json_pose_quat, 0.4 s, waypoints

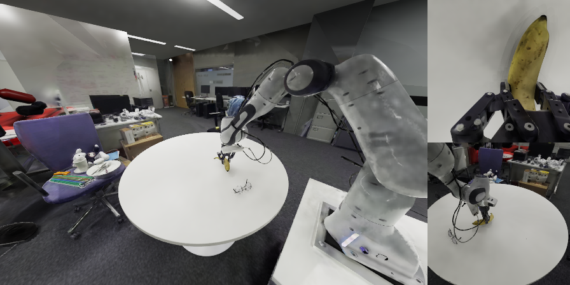R 634 -62 37, 1 -1 -100, 54 84 0, 38. Camera 168 542 571, 63 -64 -44, -72 -70 0
{"arm": {"position": [0.634, -0.062, 0.037], "rotation": [0.008, 0.281, 0.960, -0.001], "gripper": 0.038}}

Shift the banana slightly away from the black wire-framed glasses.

{"arm": {"position": [0.631, -0.060, 0.042], "rotation": [-0.003, 0.285, 0.958, -0.001], "gripper": 0.037}}
